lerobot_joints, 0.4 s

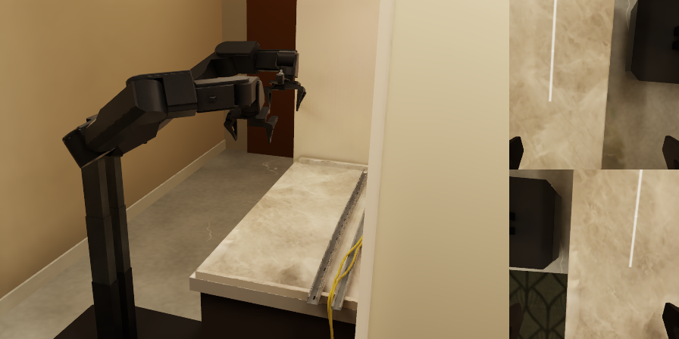R joints -123 21 116 -66 -126 57 77, 588 -64 308, -3 29 -96, 100 9 0, 99. L joints 133 -49 -134 65 134 -78 -86, 554 329 308, 3 -34 -94, -100 -8 0, 99. Torso joints 83. Base. Camera 1170 -1587 805, -33 88 -34, 94 35 0
{"right_j1.pos": -123.5, "right_j2.pos": 21.3, "right_j3.pos": 116.0, "right_j4.pos": -66.3, "right_j5.pos": -126.4, "right_j6.pos": 56.5, "right_j7.pos": 77.0, "right_grip.pos": 99, "left_j1.pos": 133.3, "left_j2.pos": -48.8, "left_j3.pos": -134.2, "left_j4.pos": 65.3, "left_j5.pos": 134.0, "left_j6.pos": -78.0, "left_j7.pos": -86.4, "left_grip.pos": 99, "t1.pos": 82.9, "forward.pos": 0.0, "left.pos": 0.0, "turn_left.pos": 0.0}

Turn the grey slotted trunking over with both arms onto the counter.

{"right_j1.pos": -123.5, "right_j2.pos": 21.3, "right_j3.pos": 116.0, "right_j4.pos": -66.3, "right_j5.pos": -126.4, "right_j6.pos": 56.5, "right_j7.pos": 77.0, "right_grip.pos": 99, "left_j1.pos": 133.3, "left_j2.pos": -48.8, "left_j3.pos": -134.2, "left_j4.pos": 65.4, "left_j5.pos": 134.0, "left_j6.pos": -78.0, "left_j7.pos": -86.4, "left_grip.pos": 99, "t1.pos": 82.9, "forward.pos": 19.5, "left.pos": -0.8, "turn_left.pos": 0.1}
